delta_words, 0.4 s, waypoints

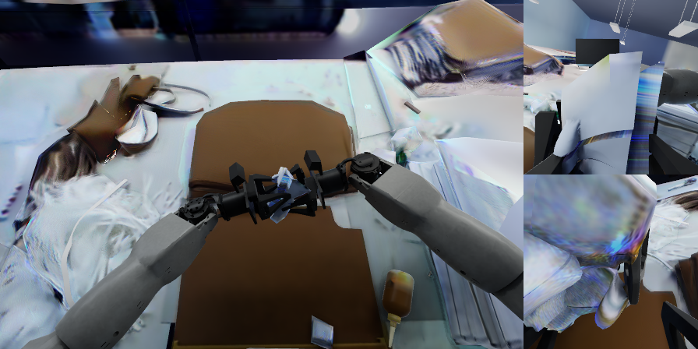R 49 578 297, -95 22 -22, -16 26 95, 79. L 49 533 294, 95 -21 22, 16 -26 -95, 49. Base. Head 0 58. Camera 812, -1 85 53, 100 1 0

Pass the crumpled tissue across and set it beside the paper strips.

R right 30 up 12 away 1 tipaway 2 ccw 4 tipright 1 open 1 L left 45 down 17 near 12 tipnear 6 ccw 5 tipleft 7 close 6 B500500500
